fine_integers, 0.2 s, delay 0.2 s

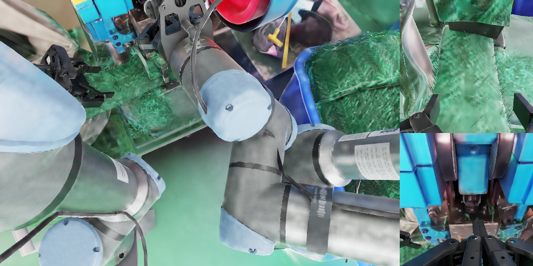R 409 33 359, 82 30 -50, 34 -94 0, 0. L 417 210 98, 29 -67 -69, -91 -41 0, 83. Camera 67 9 791, 25 -7 -97, -10 -99 5
40943,3259,35939,-25374,-4423,-14725,28,41712,21034,9819,21316,-13841,9183,8270

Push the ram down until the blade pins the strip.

43871,4200,35587,-25385,-4449,-14664,33,38317,26023,14393,21735,-14404,8471,8253
